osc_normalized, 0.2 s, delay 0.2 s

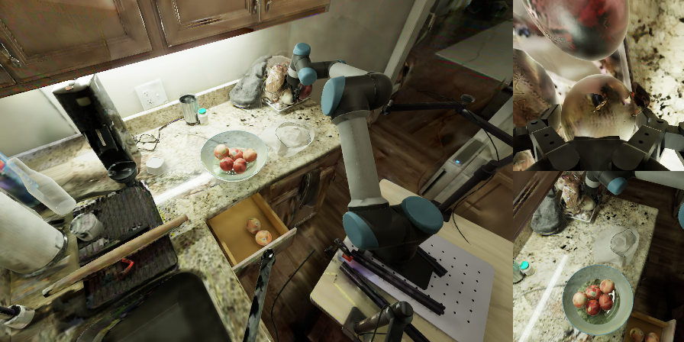R 768 -459 63, 20 -9 -98, -88 42 -22, 84. Camera 153 578 832, 41 -49 -77, -77 -64 0

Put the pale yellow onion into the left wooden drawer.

[-0.002, 0.001, 0.011, -0.005, -0.002, -0.002, -0.46]
